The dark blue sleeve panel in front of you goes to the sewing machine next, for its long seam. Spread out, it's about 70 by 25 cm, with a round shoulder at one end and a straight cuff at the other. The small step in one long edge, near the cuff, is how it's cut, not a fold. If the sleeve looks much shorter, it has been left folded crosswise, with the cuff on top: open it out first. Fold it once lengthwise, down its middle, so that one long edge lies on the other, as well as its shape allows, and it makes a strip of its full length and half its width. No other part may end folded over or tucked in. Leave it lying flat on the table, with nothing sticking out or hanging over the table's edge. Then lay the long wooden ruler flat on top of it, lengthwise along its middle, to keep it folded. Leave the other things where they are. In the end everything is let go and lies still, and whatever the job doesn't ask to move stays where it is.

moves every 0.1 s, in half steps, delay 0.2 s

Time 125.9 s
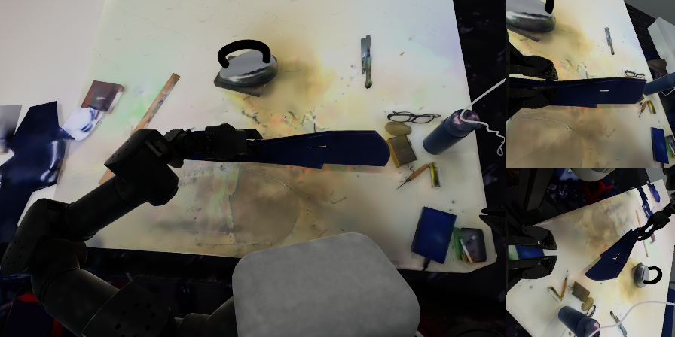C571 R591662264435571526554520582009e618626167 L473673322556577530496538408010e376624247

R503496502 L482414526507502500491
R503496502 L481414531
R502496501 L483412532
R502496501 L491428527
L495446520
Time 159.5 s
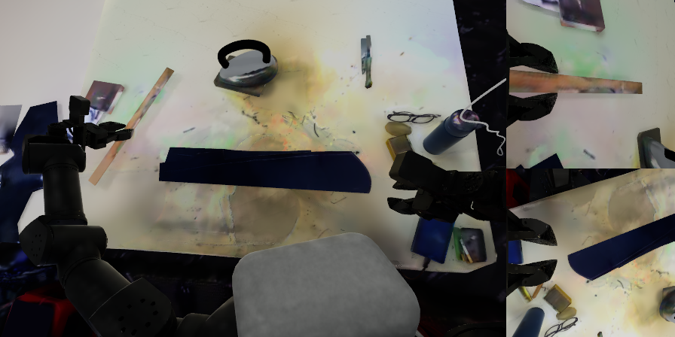C571 R551674282473594522546492589025e629597228 L348704356523582553587507451037e382632253

L503490507
L503490507
L500492504
L498496503
L498496503
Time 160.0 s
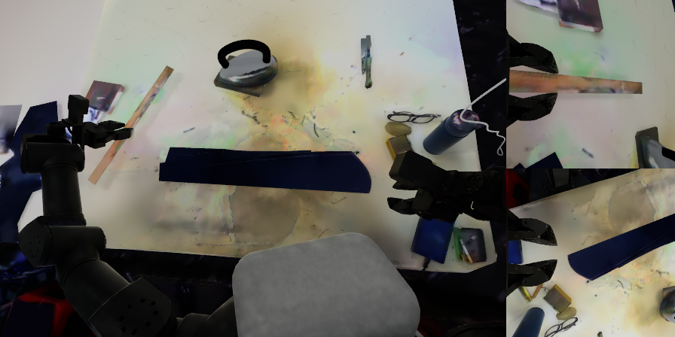C571 R551674282473594522546492589025e629597228 L349703356524582553587506451037e381632253

hold
hold
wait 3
L514500492500504500490
L527500486500510500490
L553498466500524500490
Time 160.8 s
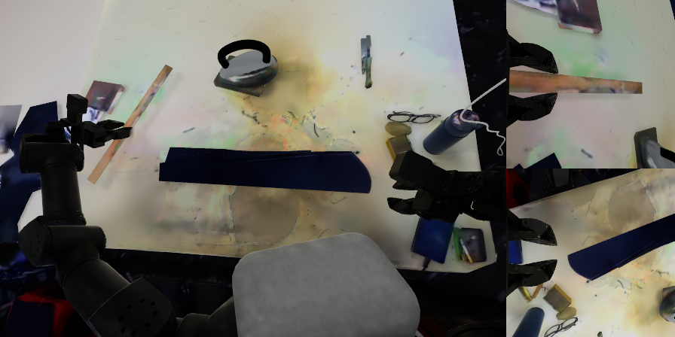C571 R551674282473594522546492589025e629597228 L351702356525581553586506450037e379631250

L576496455500534500490
L593496442499542502490
L606496436499548502490
L610496433499550502490
L610498433499548502490
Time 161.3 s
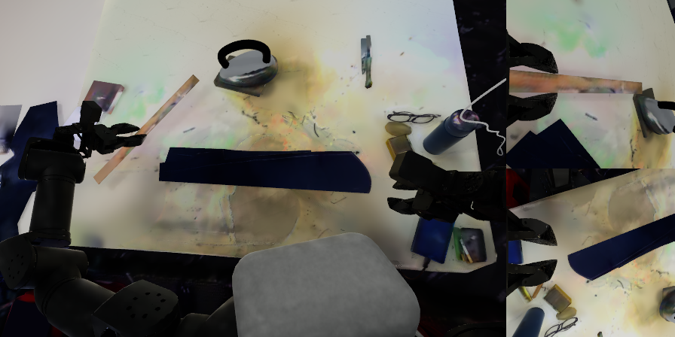C571 R551674282473594522546492589025e629597228 L370701346540580544567507426037e374627240

L611502436497548501490
L614504438497550501490
L616504444499546502490
L618504447499542502490
L619506453497532501490
